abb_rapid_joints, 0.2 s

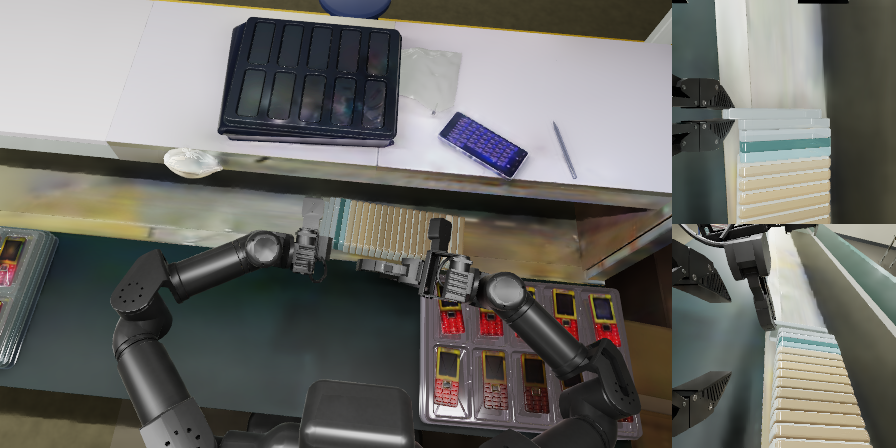R joints -48 -56 53 -112 -143 34 -38, 441 -31 141, 23 71 -67, 10 -70 -71, 84. L joints -76 42 -84 -100 137 30 72, 511 102 61, 34 -2 -94, -6 -100 0, 11. Camera 59 33 1245, 41 2 -91, 10 -99 2
T_ROB_R: MoveAbsJ [-48.2,-55.5,52.8,-111.7,-142.8,33.6,-38.2], vmax, fine, tool0;
T_ROB_R: g_MoveTo 84.5;
T_ROB_L: MoveAbsJ [-75.5,42.4,-83.8,-100.4,137.3,30.1,71.9], vmax, fine, tool0;
T_ROB_L: g_MoveTo 11.3;

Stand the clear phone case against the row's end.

T_ROB_R: g_MoveTo 85.4;
T_ROB_L: MoveAbsJ [-75.1,42.2,-84.0,-100.3,136.8,29.9,71.4], vmax, fine, tool0;
T_ROB_L: g_MoveTo 0.0;
